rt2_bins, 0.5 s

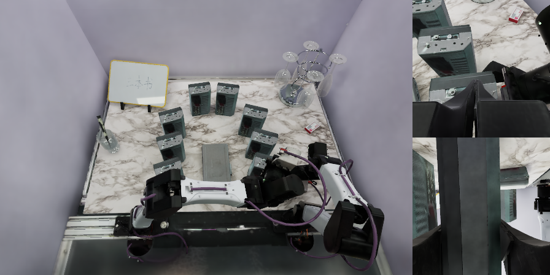R 181 -196 100, 21 67 -71, -95 31 1, 59. L 179 -197 203, 89 -39 -25, -41 -91 -1, 3. Camera -146 61 940, 50 -1 -87, -2 -100 1

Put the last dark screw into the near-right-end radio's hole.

0 128 128 128 128 128 128 119 128 128 123 128 128 128 255
